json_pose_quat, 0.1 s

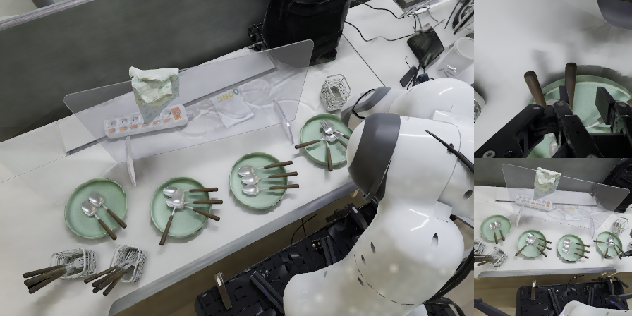R 320 -395 97, 7 3 -100, -16 99 2, 36. Camera 138 173 1039, 34 -17 -92, -45 -89 0
{"arm": {"position": [0.320, -0.395, 0.097], "rotation": [0.038, -0.079, 0.996, 0.011], "gripper": 0.036}}

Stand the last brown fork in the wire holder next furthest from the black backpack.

{"arm": {"position": [0.314, -0.400, 0.067], "rotation": [0.047, -0.085, 0.995, 0.002]}}
